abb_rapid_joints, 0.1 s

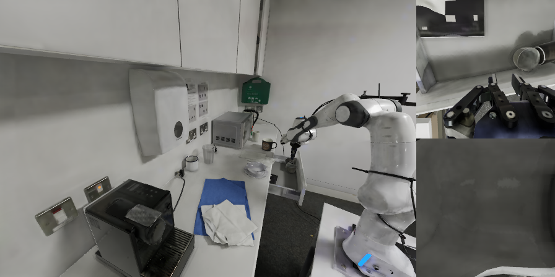R joints -40 22 -8 -113 -4 144 127, 427 -493 17, 4 -19 -98, 15 -97 19, 32. Camera 228 782 606, 60 -71 -36, -76 -65 0
MoveAbsJ [-40.1,21.7,-8.1,-113.5,-3.5,143.6,127.0], vmax, fine, tool0;
g_MoveTo 31.9;

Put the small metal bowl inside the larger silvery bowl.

MoveAbsJ [-43.0,29.1,-7.2,-103.7,0.1,139.0,123.5], vmax, fine, tool0;
g_MoveTo 32.0;
